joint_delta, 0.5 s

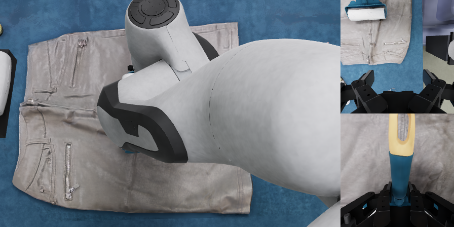R joints 36 20 -6 -130 2 147 71, 461 9 69, -3 -3 -100, -100 -5 3, 25. L joints 0 -42 0 -154 -1 112 46, 327 246 315, 0 -1 -100, -100 2 0, 85. Camera 152 0 869, 34 0 -94, -1 -100 0

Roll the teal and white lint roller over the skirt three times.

R506507492506493514516475
